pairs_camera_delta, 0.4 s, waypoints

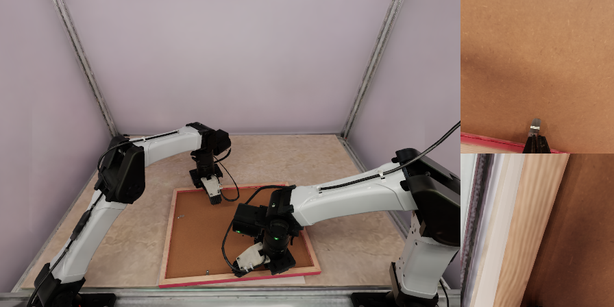R 111 304 605, 2 77 63, -34 -59 73, 0. L -82 133 805, -1 78 62, -92 24 -31, 0. Camera 649, -1 -77 -64

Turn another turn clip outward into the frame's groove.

R: position x=+4 y=+3 z=+4 rotation rx=-0.1 ry=+0.4 rz=+0.1 | L: position x=+3 y=+7 z=+9 rotation rx=+0.1 ry=+0.1 rz=+0.0
